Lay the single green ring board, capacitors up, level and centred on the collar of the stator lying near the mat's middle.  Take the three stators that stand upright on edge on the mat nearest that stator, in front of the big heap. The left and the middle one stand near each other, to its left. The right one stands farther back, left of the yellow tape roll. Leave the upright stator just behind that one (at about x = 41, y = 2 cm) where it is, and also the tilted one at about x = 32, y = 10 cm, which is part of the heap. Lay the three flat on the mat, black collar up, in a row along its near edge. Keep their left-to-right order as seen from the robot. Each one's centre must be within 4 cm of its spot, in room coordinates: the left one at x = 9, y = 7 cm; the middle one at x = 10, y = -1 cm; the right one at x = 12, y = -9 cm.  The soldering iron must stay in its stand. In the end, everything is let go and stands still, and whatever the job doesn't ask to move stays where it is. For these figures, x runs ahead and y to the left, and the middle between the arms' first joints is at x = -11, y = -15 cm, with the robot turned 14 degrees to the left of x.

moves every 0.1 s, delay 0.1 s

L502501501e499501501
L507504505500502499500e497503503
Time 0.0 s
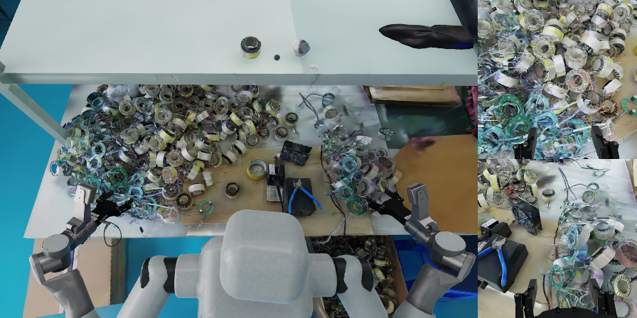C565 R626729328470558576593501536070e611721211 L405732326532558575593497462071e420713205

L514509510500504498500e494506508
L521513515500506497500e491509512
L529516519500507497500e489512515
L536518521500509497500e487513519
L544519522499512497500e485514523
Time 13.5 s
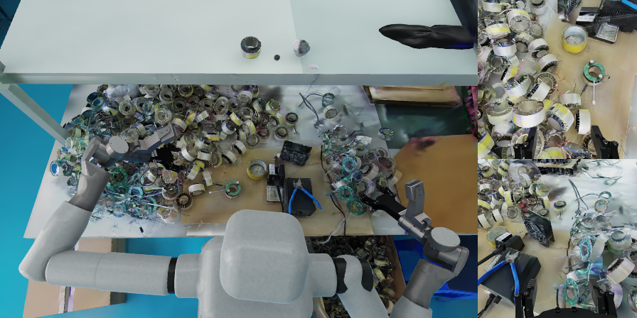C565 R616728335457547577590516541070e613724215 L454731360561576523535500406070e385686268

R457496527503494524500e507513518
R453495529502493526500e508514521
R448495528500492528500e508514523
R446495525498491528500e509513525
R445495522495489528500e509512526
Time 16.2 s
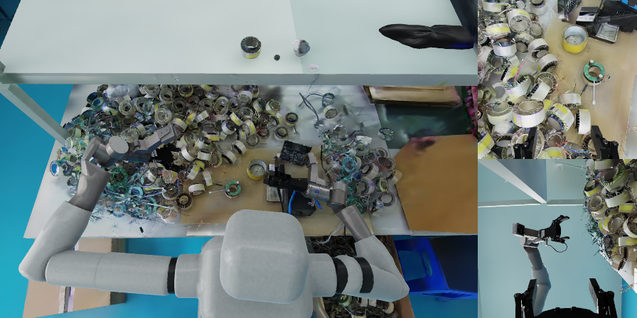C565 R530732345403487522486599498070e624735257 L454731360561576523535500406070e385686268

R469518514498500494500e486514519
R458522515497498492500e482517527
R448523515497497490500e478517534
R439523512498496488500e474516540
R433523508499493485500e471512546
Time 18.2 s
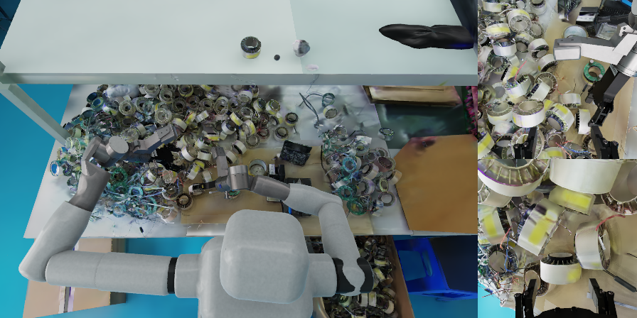C565 R468773347442580512581556520070e582730316 L454731360561576523535500406070e385686268

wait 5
R498503501499499499500
R496506501498498499500
R495508502
R494509502499499500500
R494510502
R494511501
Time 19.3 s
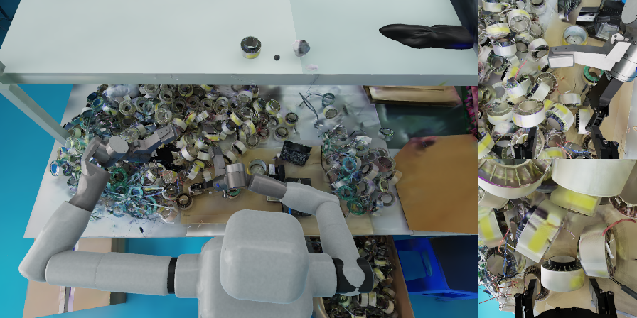C565 R465776347442581509580556521070e579730317 L454731360561576523535500406070e385686268

R494512500
R493511500
R494510500
R495509500
R496507500
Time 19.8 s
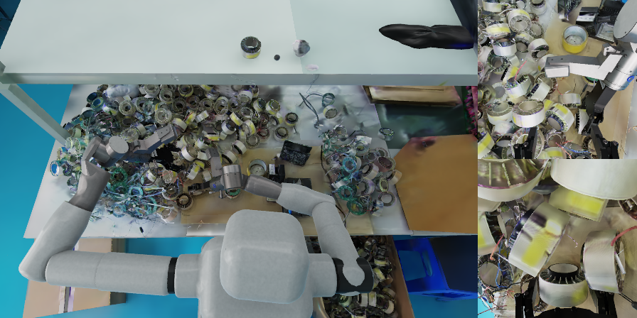C565 R462781348442581509580556521070e576731316 L454731360561576523535500406070e385686268

R497505500
R499503499499500500493
R500502499499500500493
R500501499500500500486
R500501500500500500486
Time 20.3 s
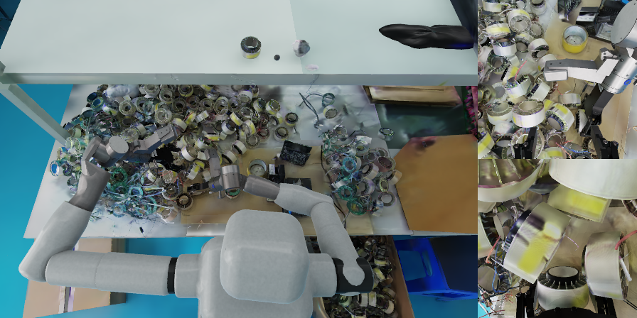C565 R461782348442581509580556520067e575731316 L454731360561576523535500406070e385686268

R500501499500500500493
R500501499500500500493
R502499499500500499493
R503497498
R504494497
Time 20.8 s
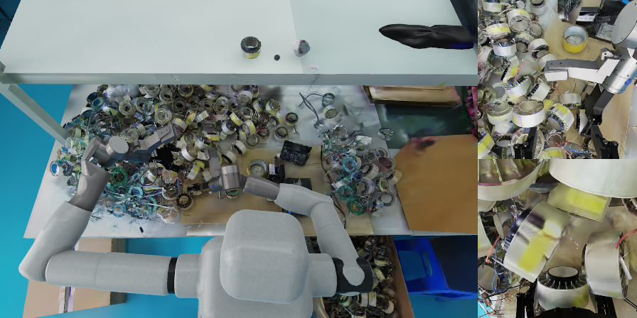C565 R461782348442581509581555520067e575731316 L454731360561576523535500406070e385686268

R504491498
R503490498507499503490e514497501
R502491499515498505490e519500498
R504494496517497504490
R503495494516497504490
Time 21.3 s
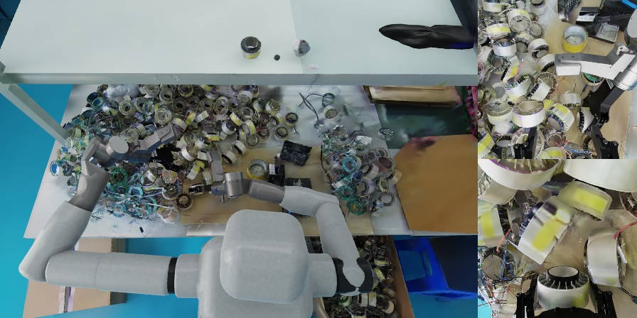C565 R463779347439577519578555529067e581731316 L454731360561576523535500406070e385686268

R502496494517497504490
R502496494517497504490
R502496493516496504490
R503496494516496504490
R503497495516497504490
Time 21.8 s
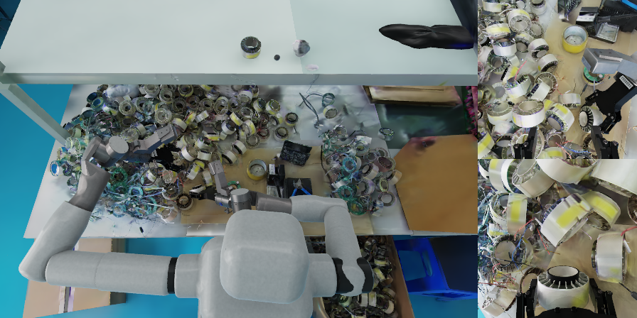C565 R464776345431563537572549550067e588733312 L454731360561576523535500406070e385686268

R502497494516497505490
R502497494516497505490
R503498495516497504490
R503498495516497504490
R502498495517497504490
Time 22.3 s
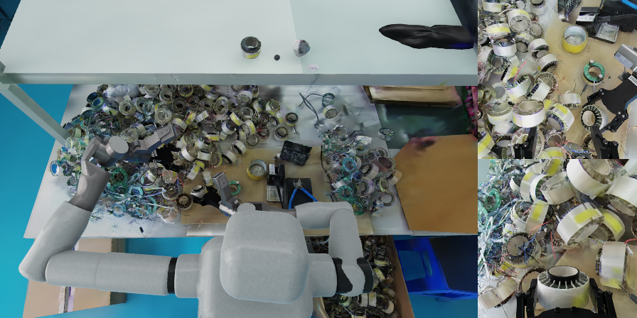C565 R464774344424543549565538566067e593734309 L454731360561576523535500406070e385686268

R502501497509499502490
R501502498
R500498501
R500498502
R500498502
R500497502
R500498501
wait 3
R501499496504497499490e503496503
R503499485512488498490e510487508
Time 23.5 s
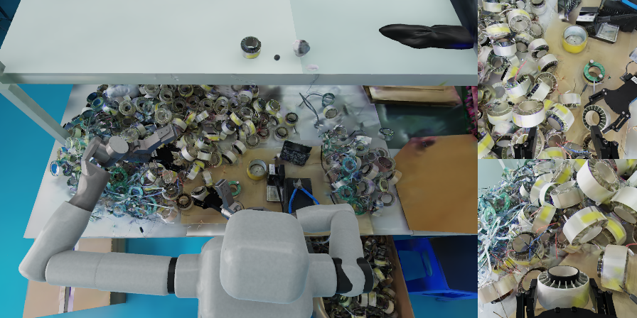C565 R465774342422534552562531572067e595734309 L454731360561576523535500406070e385686268

R507503470520479496490e517478513
R515511460522474494490e521472515
R520517457519475493490e520472513
R519515470512483494490e514480508
R510508488504493497490e507490503
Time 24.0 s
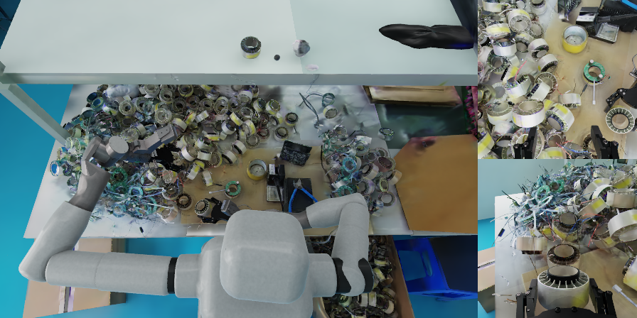C565 R471777324408526528529500596067e602724314 L454731360561576523535500406070e385686268

R503501498
hold
hold
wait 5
R501504500
R501506500501500500490
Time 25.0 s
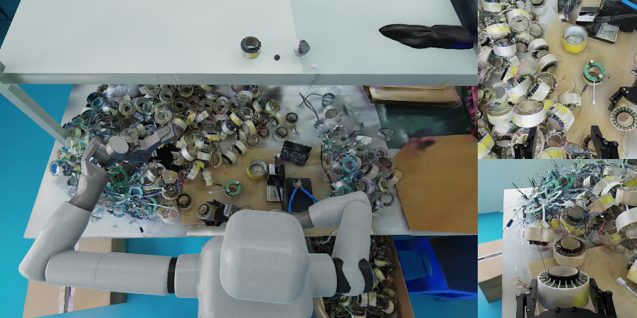C565 R472777324408527527528500596067e603723314 L454731360561576523535500406070e385686268

R500510500
R499510499
R499509498
R499507498
R500506498500499500505
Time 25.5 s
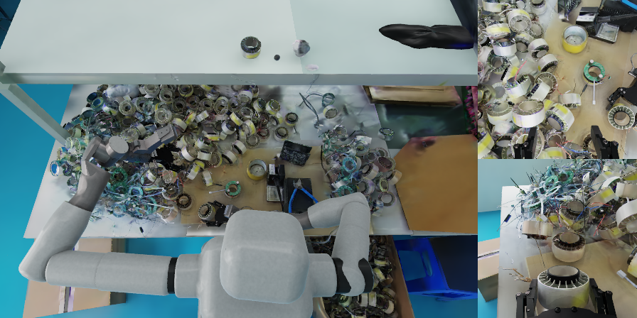C565 R473781324408526528528499596067e603724314 L454731360561576523535500406070e385686268

R501505498
R502505498
R503505498
R504506498
R504507498
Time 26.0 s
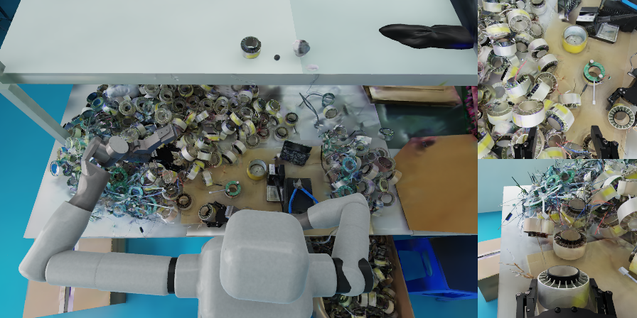C565 R473782324407525527528499596067e603725313 L454731360561576523535500406070e385686268

R504508498
R505509498
R505510498
R506511498
R505510498499500498514
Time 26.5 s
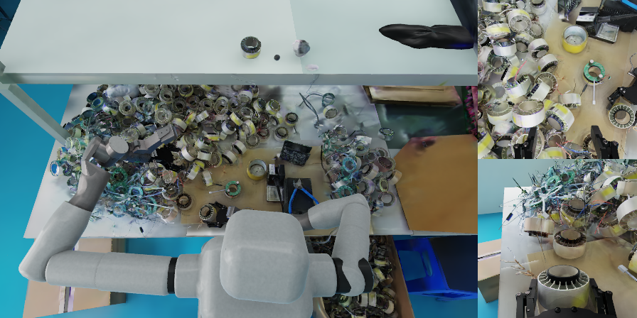C565 R474783324407524527528499596067e603725313 L454731360561576523535500406070e385686268

R504509498
R502505499
R501503499
R501503499
R500502500
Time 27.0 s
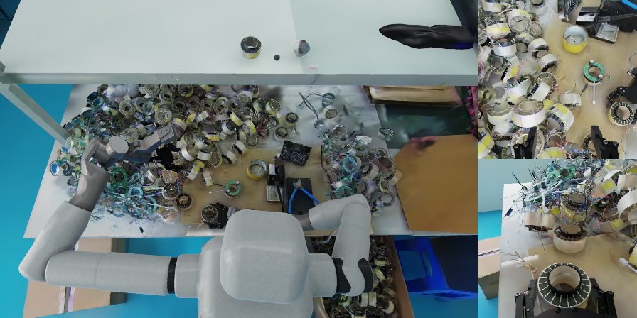C565 R475785323407526527528499596069e603725313 L454731360561576523535500406070e385686268

R500498500
R500495500
R500490500
R500487501
R499486502
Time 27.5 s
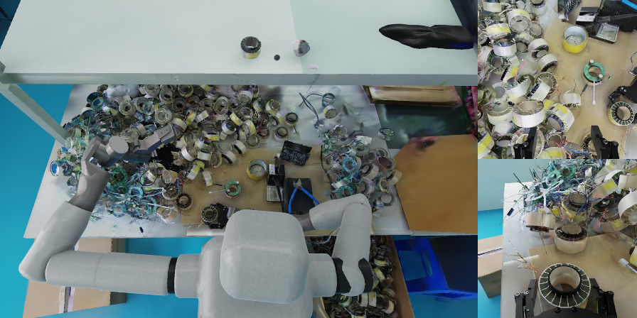C565 R475783323407527527527499596069e604724313 L454731360561576523535500406070e385686268

R499486502
R500486502504497494500
R500486502507494487500
R499484503509492485500
R499484503509491485500
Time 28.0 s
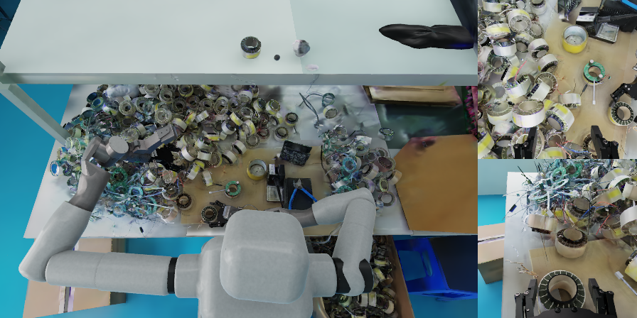C565 R475779323410537524522490597069e605717317 L454731360561576523535500406070e385686268

R498484504509491485500
R498483505510492486500
R497483506510492486500
R498485505509491485500
R497484507509491485500
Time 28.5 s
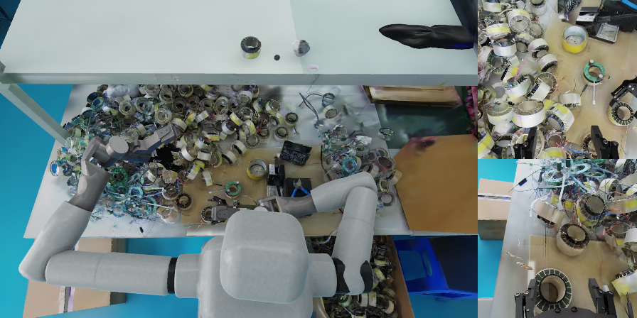C565 R476774325421558519502472596069e601703325 L454731360561576523535500406070e385686268

R497485509509491485500
R497486509510491485500
R498487510510491485500
R498491507506495492500
R497494504503498498500
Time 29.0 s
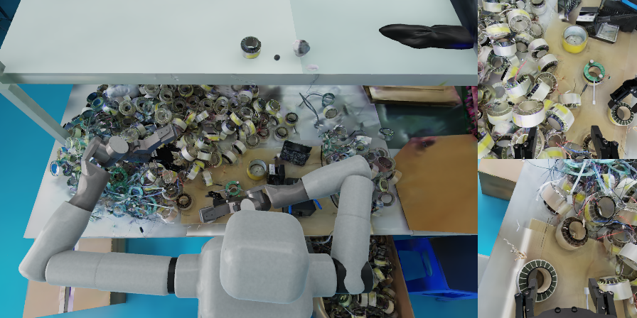C565 R476769328436575518479460589069e592689331 L454731360561576523535500406070e385686268

hold
hold
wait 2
R499500503e499502500
R496502511504498497500e497507501
R493504523508496494500e492513501
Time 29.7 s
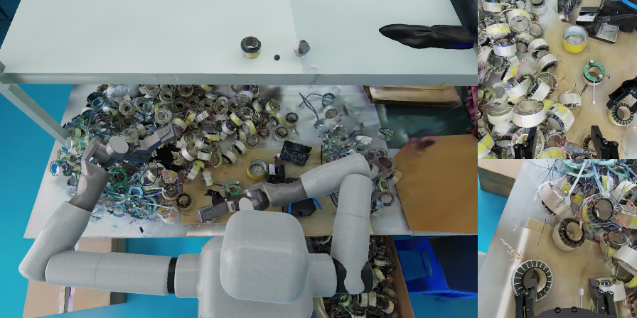C565 R476769330437575519476458588069e590688331 L454731360561576523535500406070e385686268

R492505533509497492500e489518501
R496506543509500490500e488521500
R500505546509503490500e488522499
R504505543507506491500e489521499
R506504534504507492500e490517498
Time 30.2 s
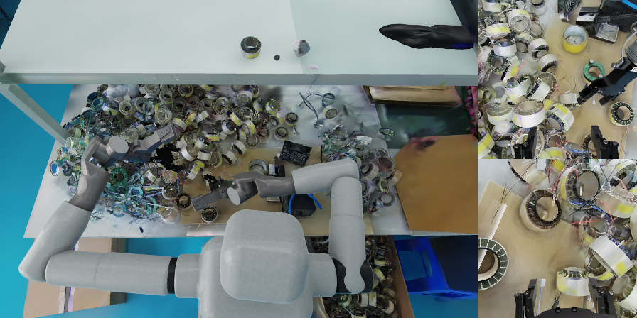C565 R475771350450581532467448579069e585696331 L454731360561576523535500406070e385686268

R504503521502505495500e493511499
R500501507e498505499
hold
hold
hold
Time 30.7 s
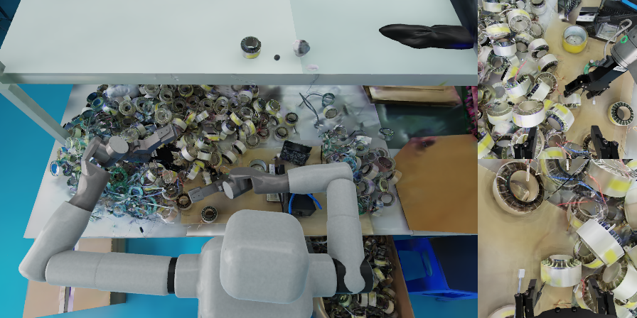C565 R476772357457582537469448579069e582701331 L454731360561576523535500406070e385686268

hold
R498503502
R497507504500501500500
R497510505
R497512504
R496511504
R496511504
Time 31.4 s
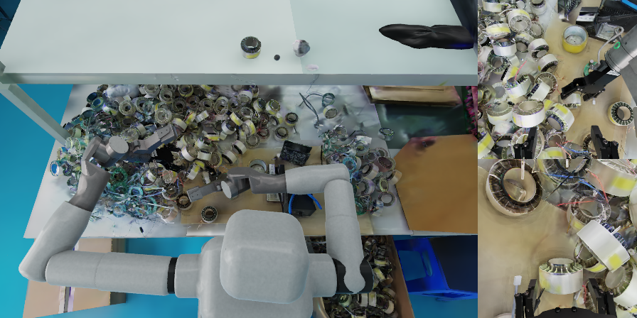C565 R475776359458582538469448580069e581703331 L454731360561576523535500406070e385686268

R495511505
R495511505
R496510504
R496509504
R497507503
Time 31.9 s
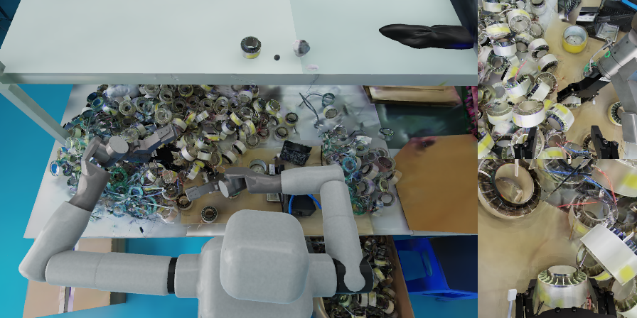C565 R472781361458582538469448580069e578705330 L454731360561576523535500406070e385686268

R498505502
R499503501500500499493
R500501501500500499493
R500500500500500500486
R500500501500500500486
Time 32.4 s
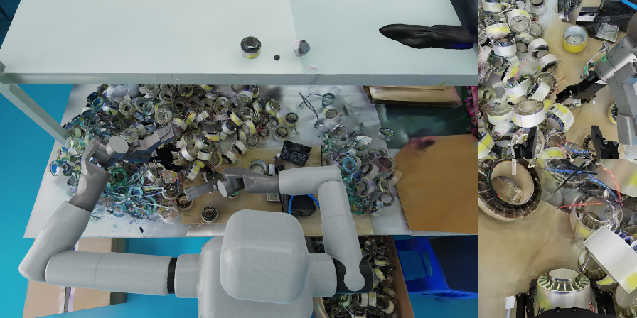C565 R471783362458583537469448580067e576705330 L454731360561576523535500406070e385686268

R501500501500500500493
R501500500500500500493
R501497500500500500493
R501495499
R501492499
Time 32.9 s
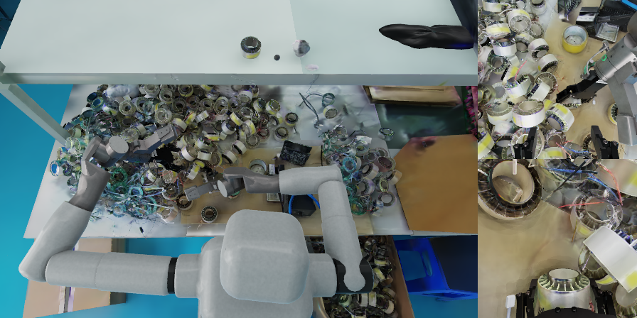C565 R472782361458583537469448580067e577705330 L454731360561576523535500406070e385686268

R500489498
R501489497500503507490
R502489495500505515490
R505494491498506517490
R505495490497506517490
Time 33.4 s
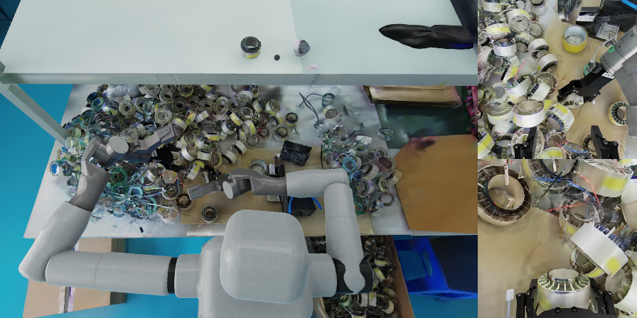C565 R472777360450577540479445581067e584709328 L454731360561576523535500406070e385686268

R504493491498506518490
R505494491498506518490
R505495490498506517490
R505494490498506517490
R504494490497506517490
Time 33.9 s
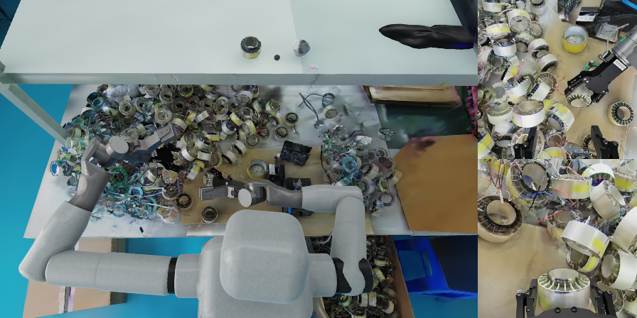C565 R474773357433560544505445583067e598721318 L454731360561576523535500406070e385686268

R505494491497506517490
R505494492498506517490
R505495491498506517490
R505495491498506517490
R505494491498506517490
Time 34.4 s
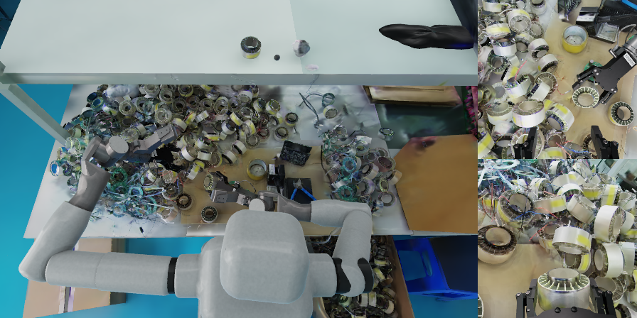C565 R476769352421536550532455583067e606730307 L454731360561576523535500406070e385686268

R504497495499504510490
R502501497
hold
R500498501
R500498501
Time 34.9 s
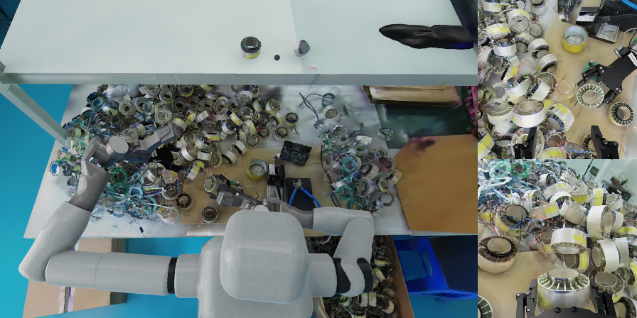C565 R477769351420530552538459583067e608733302 L454731360561576523535500406070e385686268

R500498501
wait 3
R500500498499500501490e501502497
R501501491497501505490e503507489
R503503482495501509490e506513477
R507506474493502512490e509517465
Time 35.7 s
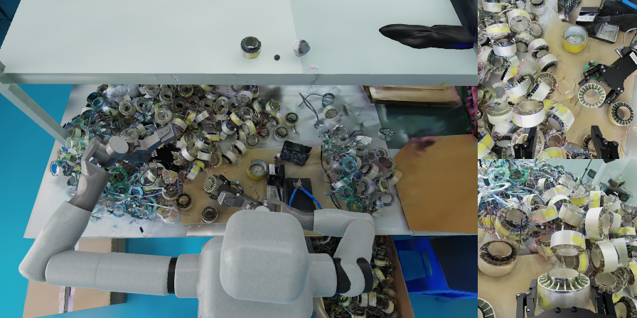C565 R478768348419526552542464583067e609735296 L454731360561576523535500406070e385686268

R512507469492504514490e510518456
R516508465491505515490e511515450
R520508463491506514490e512511447
R523508464491506513490e512506447
R522506466492506512490e511502451
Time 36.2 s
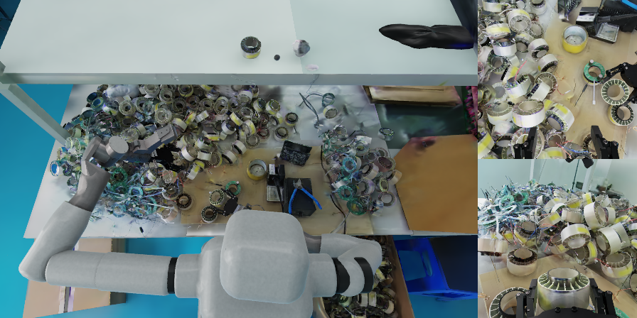C565 R485769335418513556554485583067e614741278 L454731360561576523535500406070e385686268

R520505470493505509490e509498458
R516504475495503507490e507496468
R510502484497502504490e505497480
R504503493e502499491
hold
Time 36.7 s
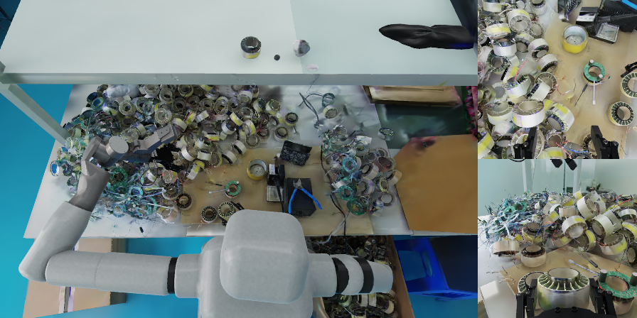C565 R493770324421508560561499580067e619740262 L454731360561576523535500406070e385686268

hold
hold
hold
R499504499
R499509499
R499513499
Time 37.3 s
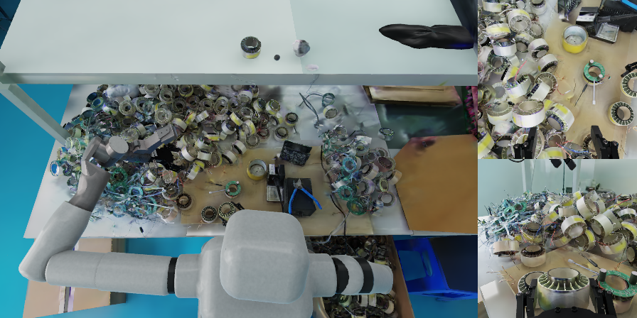C565 R494771324421507561561499579067e618741261 L454731360561576523535500406070e385686268

R499513499
R499513499
R499513499
R499513499
R499513499
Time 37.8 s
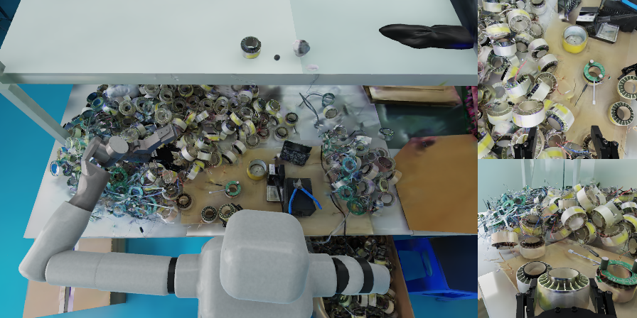C565 R494777324421507561561499579067e617742261 L454731360561576523535500406070e385686268

R499512499
R498511499
R498509499
R499507499
R500506499500500501505
